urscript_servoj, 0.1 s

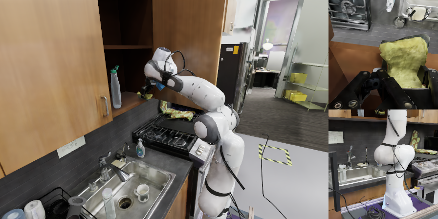R joints -9 -6 -15 -80 7 106 -30, 567 -232 572, 51 -9 -86, -5 99 -13, 51. Camera -61 615 877, 46 -81 -36, -87 -49 0
servoj([-0.1650, -0.0970, -0.2623, -1.4043, 0.1180, 1.8463, -0.5161])
rq_move(110)

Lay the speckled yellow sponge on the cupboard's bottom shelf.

servoj([-0.1717, 0.1403, -0.2654, -1.1205, 0.1612, 1.8003, -0.4888])
rq_move(224)
